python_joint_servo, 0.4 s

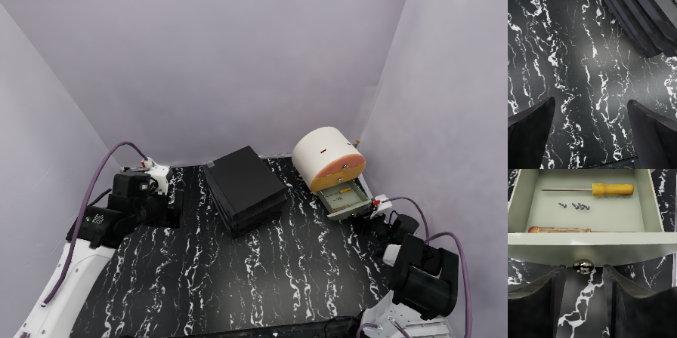R joints -36 101 33 44 -49 -17, 380 -425 67, 92 27 -26, 28 -96 -2, 39. L joints -18 80 91 -58 -3 -3, 323 206 278, 68 -16 -72, -23 -97 -1, 80. Camera -48 -33 873, 65 -2 -76, -7 -100 -3
right.servo_j([-0.624, 1.757, 0.573, 0.759, -0.861, -0.292])
right.gripper.move(0.039)
left.servo_j([-0.318, 1.389, 1.587, -1.010, -0.057, -0.054])
left.gripper.move(0.080)

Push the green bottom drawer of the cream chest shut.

right.servo_j([-0.534, 1.834, 0.661, 0.778, -0.781, -0.243])
right.gripper.move(0.040)
